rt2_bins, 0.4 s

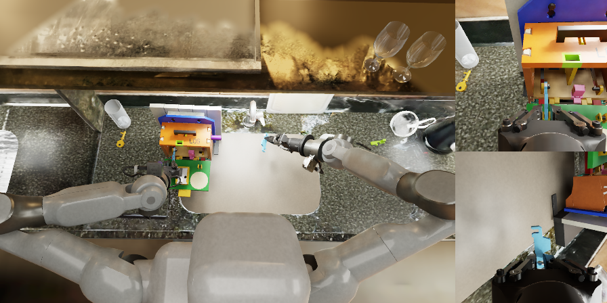R 496 -168 106, 41 63 -66, 16 66 73, 14. L 385 186 152, 60 -3 -80, -3 -100 1, 15. Camera 50 -5 1217, 33 -1 -94, 1 -100 1

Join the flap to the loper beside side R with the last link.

0 99 163 150 169 160 95 255 128 128 128 128 128 128 214
